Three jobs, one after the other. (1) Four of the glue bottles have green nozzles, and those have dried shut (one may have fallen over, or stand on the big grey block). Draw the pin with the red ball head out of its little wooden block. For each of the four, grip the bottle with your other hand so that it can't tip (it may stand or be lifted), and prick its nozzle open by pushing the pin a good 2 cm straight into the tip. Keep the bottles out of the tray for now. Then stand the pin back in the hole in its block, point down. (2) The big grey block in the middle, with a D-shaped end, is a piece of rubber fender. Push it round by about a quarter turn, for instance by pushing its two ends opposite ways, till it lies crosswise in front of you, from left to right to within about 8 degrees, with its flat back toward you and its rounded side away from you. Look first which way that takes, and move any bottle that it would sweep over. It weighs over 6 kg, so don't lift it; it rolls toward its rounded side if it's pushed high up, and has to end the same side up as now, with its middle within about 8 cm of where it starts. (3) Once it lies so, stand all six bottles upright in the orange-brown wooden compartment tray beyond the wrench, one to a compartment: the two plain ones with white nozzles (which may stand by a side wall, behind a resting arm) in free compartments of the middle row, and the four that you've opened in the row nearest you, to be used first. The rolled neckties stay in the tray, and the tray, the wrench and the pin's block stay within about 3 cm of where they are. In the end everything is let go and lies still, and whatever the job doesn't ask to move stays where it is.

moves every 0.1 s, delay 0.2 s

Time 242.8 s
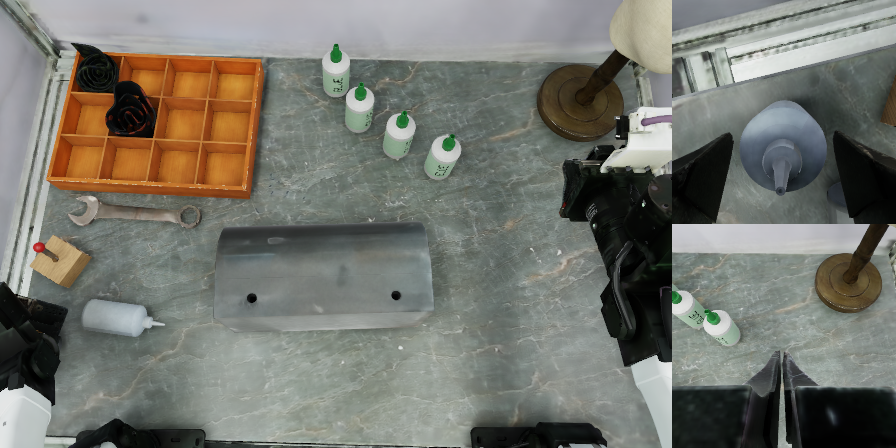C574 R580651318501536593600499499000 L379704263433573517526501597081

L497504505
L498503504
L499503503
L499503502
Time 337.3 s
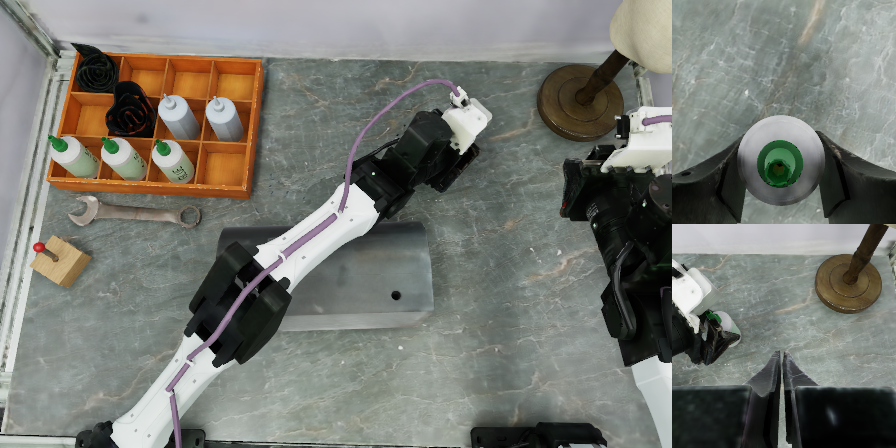C574 R580651318501536593600499499000 L553704344565552555564501423050

L495438505504497496490
L487420505505494494490
L487427505506494494490
L490429506507495493490
L480431507509491492490
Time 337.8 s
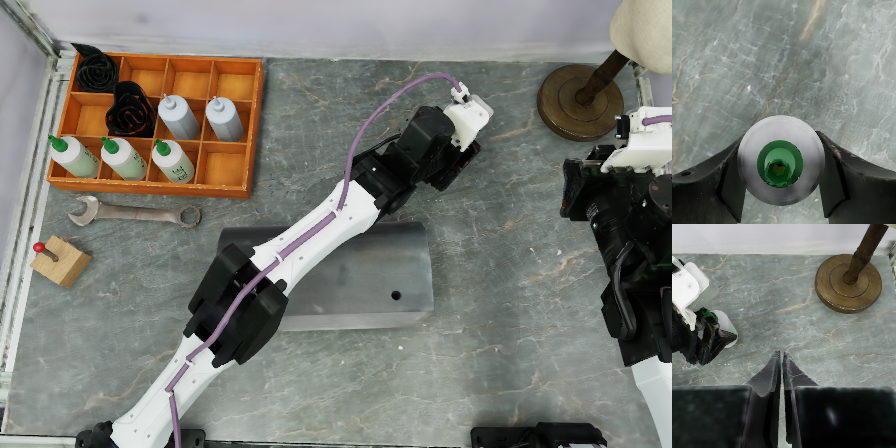C574 R580651318501536593600499499000 L550700343562556555566500425050

L466440506508486492490
L454446505507482493490
L468441510510485491490
L469435516513484488490
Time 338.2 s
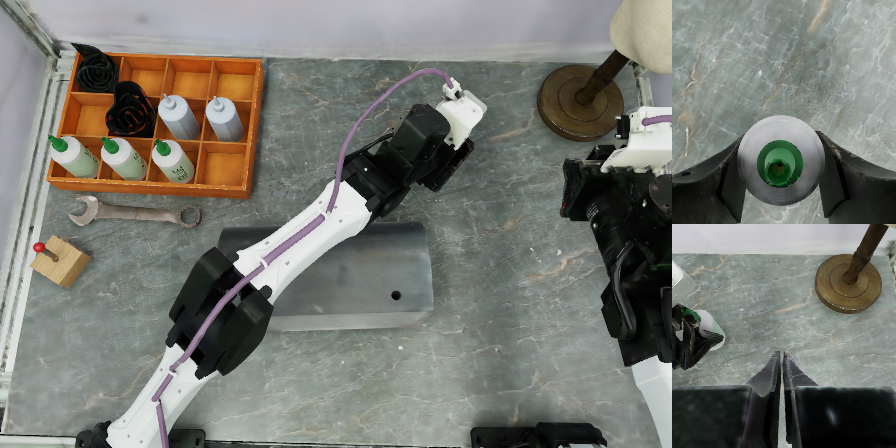C574 R580651318501536593600499499000 L545697340558558557570501428050

L466435518514482488490
L456442513513480489490
L467445514513484490490
L466445515513484489490
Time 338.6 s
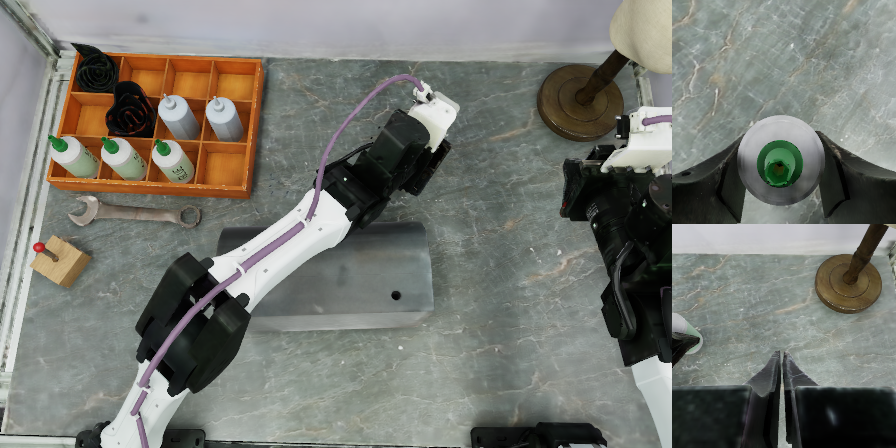C574 R580651318501536593600499499000 L532694339548558566580502440050

L464447515514482489490
L455452511513480490490
L451453510512478490490
L449452512513477490490
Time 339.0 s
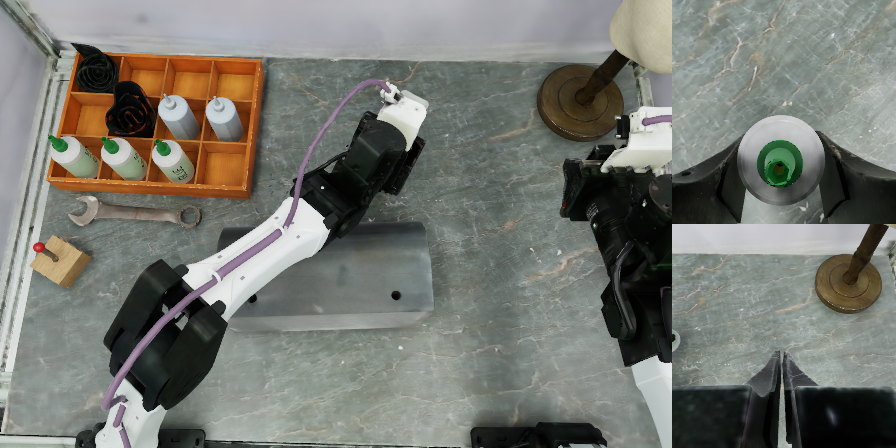C574 R580651318501536593600499499000 L521693339538557573587503452050

L452452513514477490490
L451455512513476491490
L451457510513475492490
L457460510512477492490
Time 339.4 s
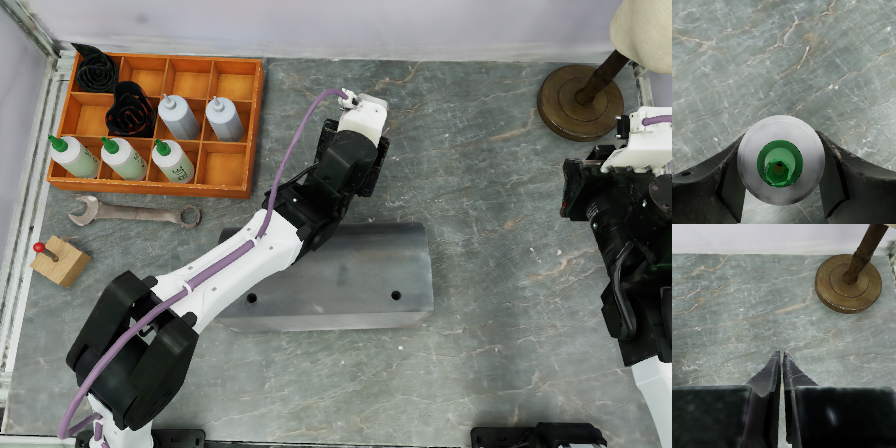C574 R580651318501536593600499499000 L507691339524554580595504469050

L457462508511475493490
L455464508511472493490
L460468507509469494490
L464472505507467496490
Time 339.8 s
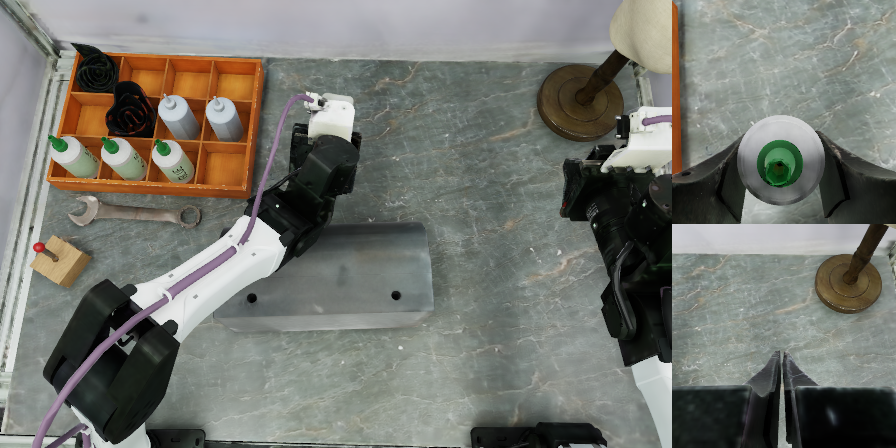C574 R580651318501536593600499499000 L496690340508552585599504488050

L464473505505466497490
L463471508505466497490
L456475508505466497490
L447483505502465499490
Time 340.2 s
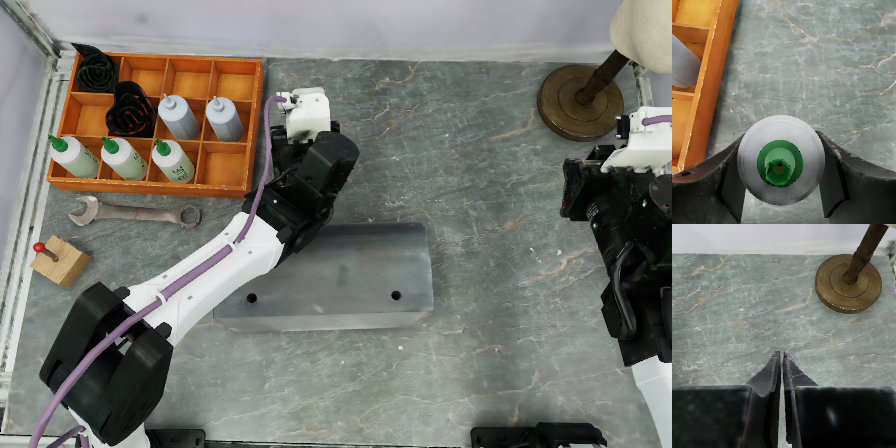C574 R580651318501536593600499499000 L488685341487550586599500515050

L439486502501466501490
L434483503502467501490
L443483501503473502490
L445482500503474502490
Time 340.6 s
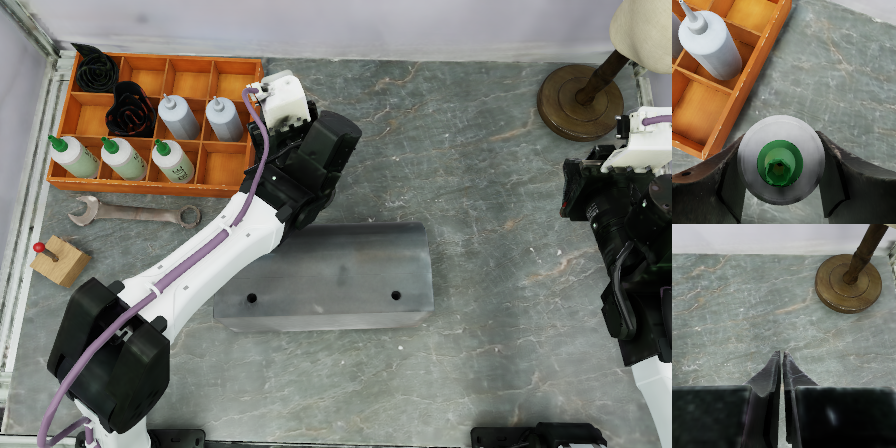C574 R580651318501536593600499499000 L477682343466552578591498541050

L446482501504475503490
L451483501504477503490
L449491500503477504490
L446498499503476504490
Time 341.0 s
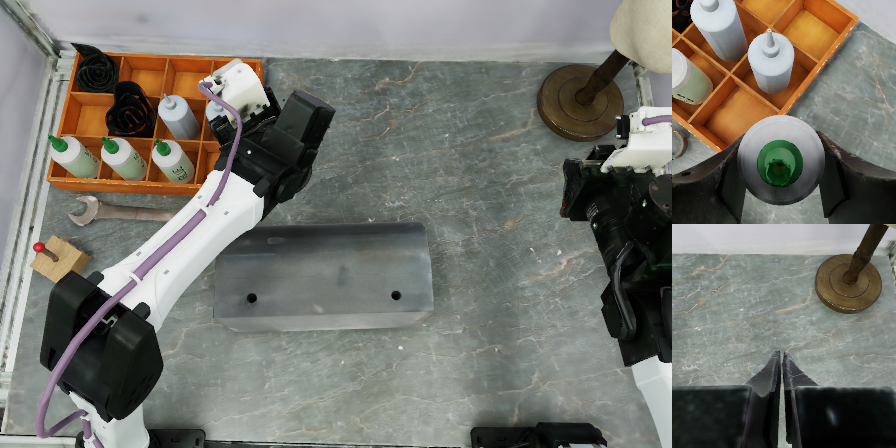C574 R580651318501536593600499499000 L466680344452553571582496558050

L455510499503480504490
L465519498503485505490
L478524497503491506490
L486528496502494506490
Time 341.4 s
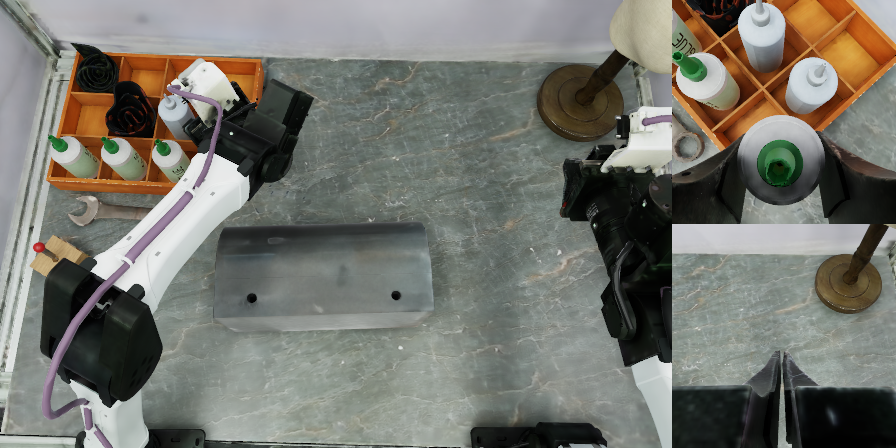C574 R580651318501536593600499499000 L454683345441554561570495572050

L489528499503496506490
L491523501505496505490
L491515502505497505490
L491512500504497505490
